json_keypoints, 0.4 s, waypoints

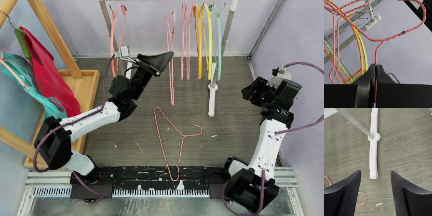R 291 -377 258, 88 2 -47, -16 -93 -34, 49. L 324 -37 449, 68 -54 49, -61 -5 79, 3. Camera -169 -21 941, 49 1 -87, 0 -100 -1
{"right": {"points": [185.1, -379.7, 313.5, 296.7, -345.2, 269.5, 285.8, -408.9, 245.8]}, "left": {"points": [242.2, 27.7, 390.3, 317.2, -38.0, 458.1, 331.3, -36.8, 439.6]}}

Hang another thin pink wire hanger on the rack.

{"right": {"points": [185.1, -379.8, 313.6, 296.8, -344.8, 269.8, 285.9, -409.4, 245.9]}, "left": {"points": [296.5, 7.3, 411.9, 371.7, -60.5, 476.9, 382.9, -61.1, 460.3]}}
